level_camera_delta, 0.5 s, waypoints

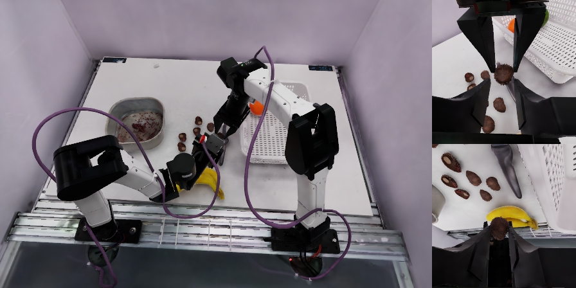R 13 687 463, -21 98 1, 83 18 -53, 30. L -8 701 439, 53 3 85, 82 23 -52, 40. Camera 821, -1 85 52, 100 1 0

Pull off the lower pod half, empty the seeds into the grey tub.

R500499500500500500495 L507502506500501499499
